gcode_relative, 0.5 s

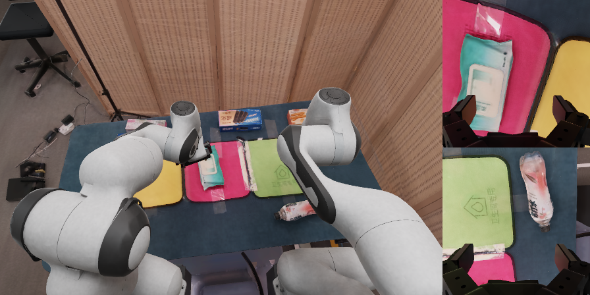R 326 -244 302, -1 0 -100, -100 -1 1, 85. L 416 127 169, 1 0 -100, -36 93 0, 80. Camera -92 11 1101, 52 1 -85, -1 -100 -2

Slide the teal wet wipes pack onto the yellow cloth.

T2 G91 G1 X24.6 Y-24.7 Z-47.9 A0.0 B-0.1 C-6.0 S80.0
